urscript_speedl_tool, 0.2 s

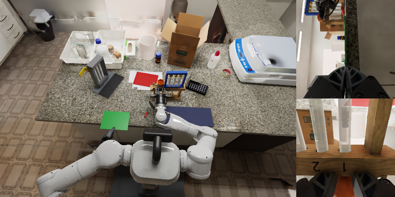R 103 927 708, 2 -14 99, -100 -1 2, 17. L -234 1077 426, 40 0 92, 0 100 0, 3. Camera 1079, 1 84 54, 100 -1 0

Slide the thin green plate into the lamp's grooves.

speedl(in_tool([0.000, 0.000, 0.000, 0.00, 0.00, 0.00]), a=5) # right
rq_move(255) # right
speedl(in_tool([-0.001, -0.056, 0.000, 0.07, 0.00, 0.04]), a=5) # left
rq_move(255) # left
